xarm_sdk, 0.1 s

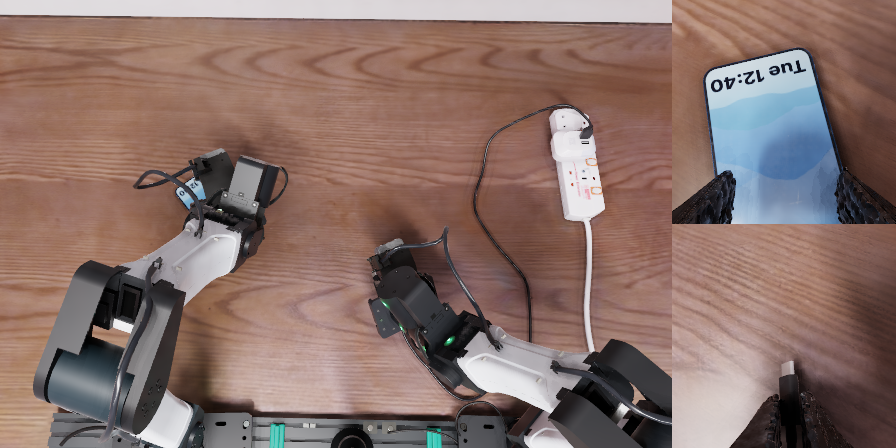R 235 -45 19, 53 34 -78, 44 -89 -8, 8. L 361 224 43, 51 36 -79, 44 -89 -12, 48. Camera 31 29 910, 33 0 -95, 1 -100 0
right.set_servo_cartesian([234.7, -44.9, 19.4, -173.9, -38.6, 22.7])
right.set_gripper_position(75)
left.set_servo_cartesian([360.6, 224.3, 42.7, -171.3, -37.4, 21.1])
left.set_gripper_position(448)

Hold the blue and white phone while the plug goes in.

right.set_servo_cartesian([253.5, -35.9, 52.2, -168.6, -43.0, 28.0])
right.set_gripper_position(0)
left.set_servo_cartesian([368.3, 226.0, 54.6, -174.7, -39.6, 27.5])
left.set_gripper_position(825)
